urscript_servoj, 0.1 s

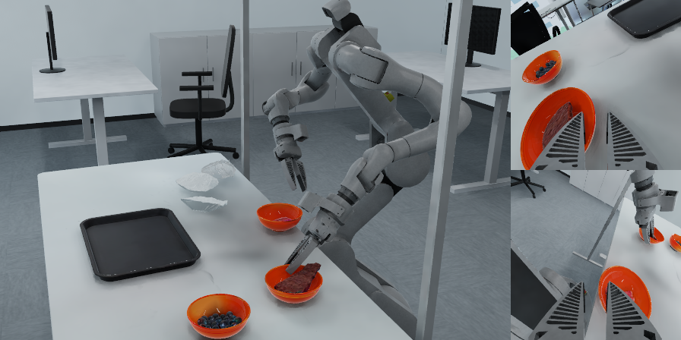R joints -76 -58 -21 -151 -17 -10 61, 138 53 116, -12 72 -69, 81 47 35, 40. L joints 120 6 -31 -143 -4 32 -10, 249 481 50, 67 26 -69, 0 -94 -35, 40. Base. Camera 539 1900 864, -13 -93 -34, -99 14 0
servoj([-1.3293, -1.0191, -0.3663, -2.6425, -0.2936, -0.1738, 1.0625]) # right
rq_move(171) # right
servoj([2.0922, 0.1026, -0.5447, -2.5035, -0.0717, 0.5588, -0.1667]) # left
rq_move(171) # left
set_base([0.000, 0.000, 0.0000])

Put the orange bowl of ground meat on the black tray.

rq_move(169) # right
servoj([2.0717, 0.1160, -0.5406, -2.4782, -0.0688, 0.5565, -0.1663]) # left
rq_move(255) # left
